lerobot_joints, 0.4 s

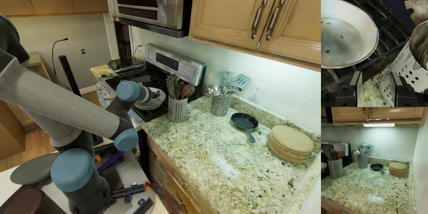R joints -191 -100 150 -184 -54 -52, 439 195 229, 67 46 -58, 70 -65 30, 31. Camera 72 -381 664, 47 65 -59, 81 -59 0
{"j1.pos": -191.5, "j2.pos": -100.3, "j3.pos": 149.6, "j4.pos": -183.6, "j5.pos": -54.1, "j6.pos": -52.4, "grip.pos": 36}

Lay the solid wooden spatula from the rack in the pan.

{"j1.pos": -196.6, "j2.pos": -93.8, "j3.pos": 150.6, "j4.pos": -208.4, "j5.pos": -51.1, "j6.pos": -26.0, "grip.pos": 37}
